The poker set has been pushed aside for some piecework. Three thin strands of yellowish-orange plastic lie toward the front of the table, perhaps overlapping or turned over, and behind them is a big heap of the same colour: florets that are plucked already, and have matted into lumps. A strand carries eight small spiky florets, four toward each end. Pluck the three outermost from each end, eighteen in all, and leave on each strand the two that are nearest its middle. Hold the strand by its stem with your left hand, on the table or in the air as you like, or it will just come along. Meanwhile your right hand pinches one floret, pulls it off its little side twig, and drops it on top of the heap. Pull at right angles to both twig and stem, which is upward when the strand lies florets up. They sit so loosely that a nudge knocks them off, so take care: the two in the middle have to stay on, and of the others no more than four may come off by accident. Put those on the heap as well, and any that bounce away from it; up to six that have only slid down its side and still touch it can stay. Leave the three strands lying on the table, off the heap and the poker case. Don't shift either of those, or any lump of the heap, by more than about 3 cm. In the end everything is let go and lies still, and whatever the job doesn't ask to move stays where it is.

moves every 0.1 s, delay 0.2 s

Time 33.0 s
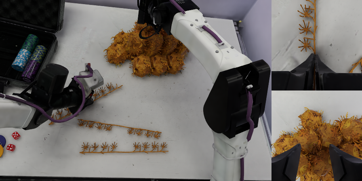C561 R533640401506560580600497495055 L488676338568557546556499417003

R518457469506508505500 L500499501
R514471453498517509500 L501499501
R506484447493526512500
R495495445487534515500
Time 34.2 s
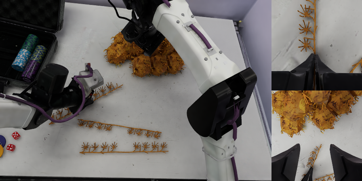C561 R520646367522590537573510433055 L488676339568556546556500417003

R463550470484528511500
R469541478489522509500
R474536485492518507500
R481534489495512503500
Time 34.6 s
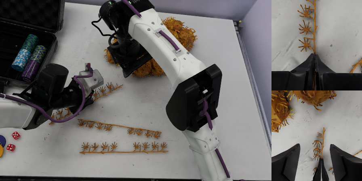C561 R508661358518597515553503415055 L488676339568556546556500417003

R486534492497507501500
R491530494499504499500
R494525496
R495516500
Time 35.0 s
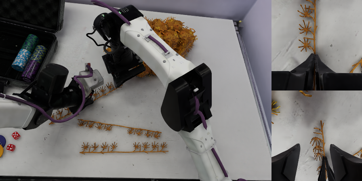C561 R505670354517598506545498411055 L488676339568556546556500417003

R496511502
R496503504503501500500
R496502503
R497501502
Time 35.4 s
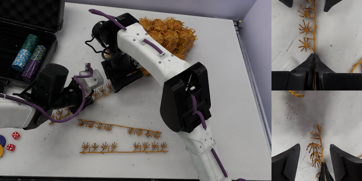C561 R504673353517598505544497410055 L488676339568556546556500417003

R497501502
R498501502
R499501503
R501501503
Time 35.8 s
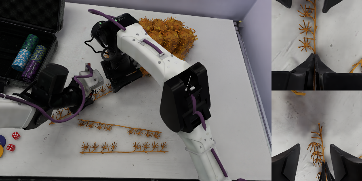C561 R503673353517598506544498410055 L488676339568556546556500417003

R502501502
R503501502
R503501501
R502501501
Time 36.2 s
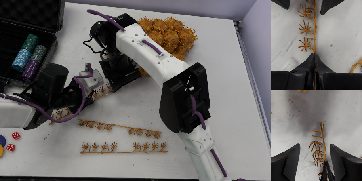C561 R503673354517598507544499410055 L488676339568556546556500417003

R502501500
hold
hold
hold
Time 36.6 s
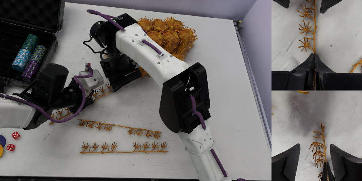C561 R503674354518598507544499410055 L488676339568556546556500417003

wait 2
R498503499
R496504498
R497506498
R497507498
R497506498
R498505498
R497503499500500500485
R497502499500500500485
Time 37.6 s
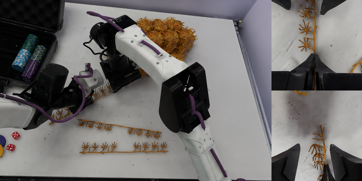C561 R503675354518598507544498410055 L488676339568556546556500417003

R497501499500500500489
R497501499
R497500499
R498500500
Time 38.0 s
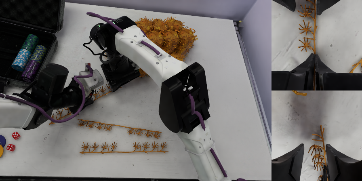C561 R503676353518598507544498410041 L488676339568556546556500417003

R499499501500500501469
R499498501501500501469
R499497501501500501477
R500497501501500501492
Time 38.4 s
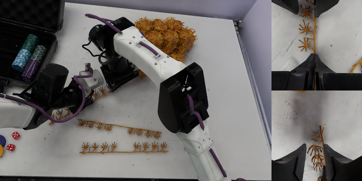C561 R503676353518598506544498410018 L488676339568557546556499417003

R500497501501500501492
R500497501500500501492
R500495501
R501492500
R501489500
R501485500
R502480500
R503475500
R505471502500498500490
R506468503500497500490 L498503497
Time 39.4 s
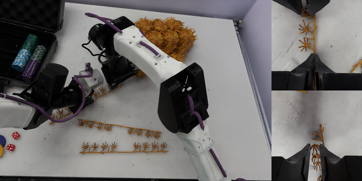C561 R503675354519598508544499410018 L488675339569555547556500417003

R515460504502492498490 L497506495497500502497
R524456506504487496490 L495510492496500503497
R539449511507481490490 L496507494497500502497
R549431522513476488490 L498504497
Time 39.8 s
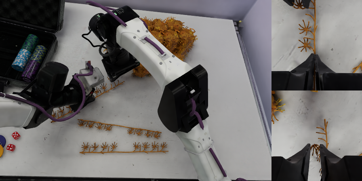C561 R504667356519598512548501412018 L489675340569555546556500417003

R551414539521472488490 L498503498
R548404550527468488490 L499502499
R542404559532465486490
R536410564535463484490
